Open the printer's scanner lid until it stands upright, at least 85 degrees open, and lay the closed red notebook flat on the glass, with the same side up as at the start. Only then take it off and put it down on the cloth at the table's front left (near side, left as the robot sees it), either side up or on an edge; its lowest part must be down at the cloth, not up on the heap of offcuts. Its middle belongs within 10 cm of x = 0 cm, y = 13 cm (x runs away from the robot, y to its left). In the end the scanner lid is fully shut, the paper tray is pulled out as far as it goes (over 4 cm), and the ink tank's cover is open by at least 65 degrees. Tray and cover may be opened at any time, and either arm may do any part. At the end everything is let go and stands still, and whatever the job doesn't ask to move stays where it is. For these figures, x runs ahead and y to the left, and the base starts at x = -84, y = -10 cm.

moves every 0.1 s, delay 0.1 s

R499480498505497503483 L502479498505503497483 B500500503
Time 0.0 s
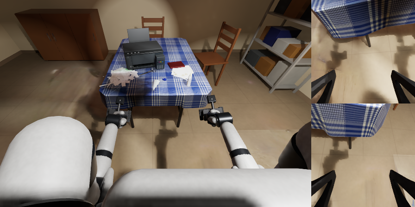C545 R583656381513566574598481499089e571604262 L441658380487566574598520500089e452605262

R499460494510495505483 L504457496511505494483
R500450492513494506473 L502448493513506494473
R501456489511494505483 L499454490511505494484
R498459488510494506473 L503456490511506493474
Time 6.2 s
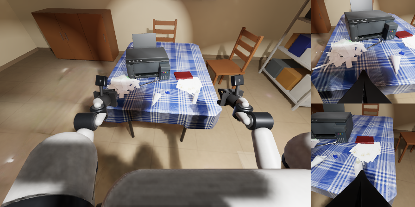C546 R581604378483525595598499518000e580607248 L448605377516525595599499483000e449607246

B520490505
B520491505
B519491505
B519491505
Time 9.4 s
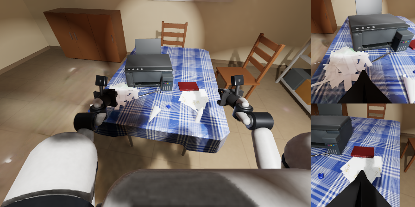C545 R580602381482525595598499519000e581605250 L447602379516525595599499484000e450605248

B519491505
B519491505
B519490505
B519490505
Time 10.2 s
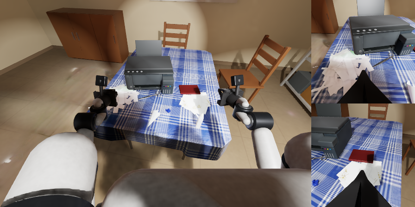C545 R583603377483525595598499517000e581607247 L450604378517525595598499482000e450607247

B519491505
B519490505
B519490505
B519490505
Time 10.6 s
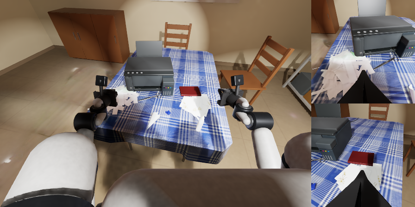C546 R584605375481525595598499519000e585608244 L451606372515525596599499484000e454609242

B519490505
B520491505
B520491505
B520491505
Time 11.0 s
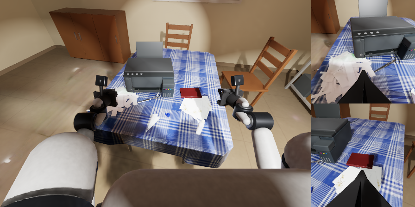C544 R582601382483525595598499518000e581604251 L449602381517525595599499483000e450605250

B519490505
B519490505
B519490505
B519490505
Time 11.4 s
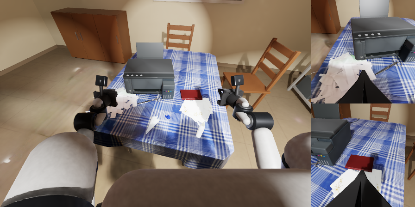C545 R581604378482525595598499518000e580607248 L448604377516525595599499483000e449607247

B519490505
B519490505
B519491505
B519491505
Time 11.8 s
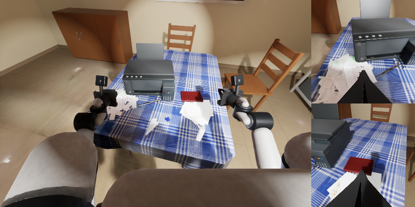C545 R582602378483525595598499517000e580605247 L449603378517525595598499482000e449606247

B519491505
B520490505
B520490505
B520490505
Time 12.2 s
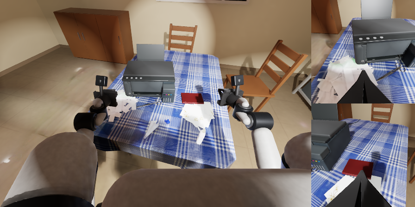C545 R581603380483525595598499518000e580606249 L448603379517525595599499483000e449606249

B519490505
B519490505
B519490505
B519490505
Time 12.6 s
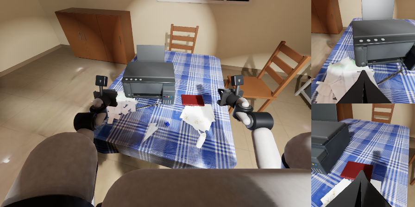C545 R580603379482525595598499519000e580606249 L447604377516525595599499484000e449607247

B519490505
B519490505
B519491505
B519491505
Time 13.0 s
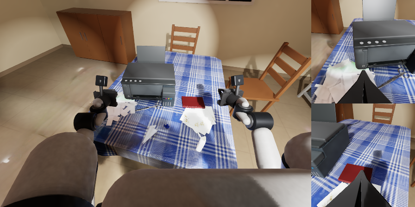C546 R583606376482525595598499519000e583609245 L450607374516525595599499484000e452609243

B519491505
B519490505
B519490505
B515492503
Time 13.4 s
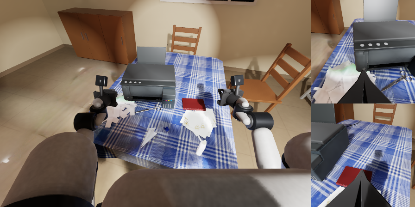C546 R580605376484525595599499517000e577609245 L447606377518525595598499482000e446609246

B510494502
B506496501
hold
hold
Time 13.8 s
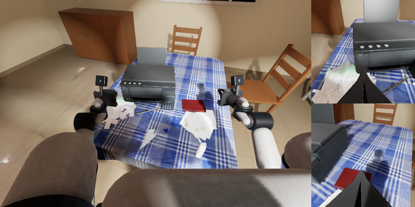C545 R580603378483525595598499517000e578606248 L447603378517525595598499482000e447606248

hold
B507496501
B511493502
B515490503
B517488503
B517487503
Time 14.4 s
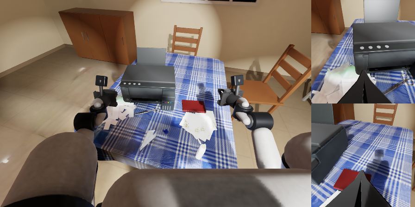C545 R580603379483525595598499517000e578606248 L447603379517525595598499482000e447606248

B517487504
B517488504
B517488504
B517488503
